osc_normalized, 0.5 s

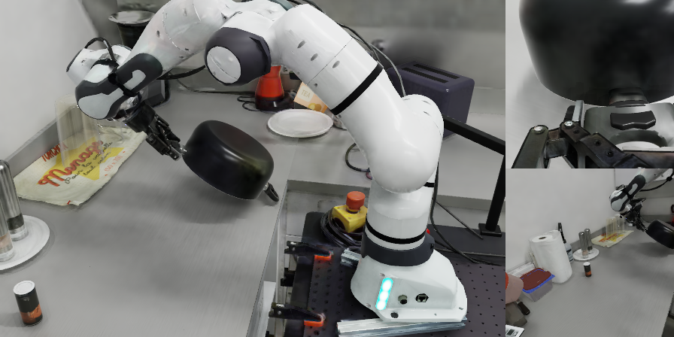R 531 -318 182, -62 -23 -75, -33 95 -3, 83. Camera 112 862 834, 16 -85 -50, -98 -18 0

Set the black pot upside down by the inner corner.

[0.130, 0.292, -0.373, -0.036, 0.066, 0.201, 0.03]
